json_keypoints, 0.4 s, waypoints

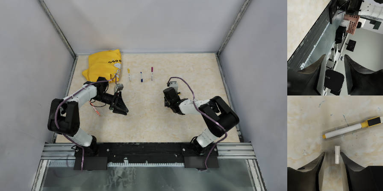R 312 -161 19, 70 2 -72, 2 -100 -1, 27. L 182 104 164, -21 -91 -36, 3 -37 93, 32. Camera -164 -20 961, 48 3 -87, 0 -100 -3
{"right": {"points": [227.8, -163.3, 104.5, 311.0, -137.3, 18.7, 312.1, -184.3, 18.4]}, "left": {"points": [206.6, 213.6, 207.1, 182.6, 94.8, 188.0, 181.2, 113.9, 140.1]}}

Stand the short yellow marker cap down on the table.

{"right": {"points": [225.1, -168.2, 96.5, 306.5, -143.8, 8.7, 307.7, -190.0, 9.0]}, "left": {"points": [206.5, 213.7, 207.2, 182.5, 94.8, 188.3, 181.2, 114.0, 140.2]}}
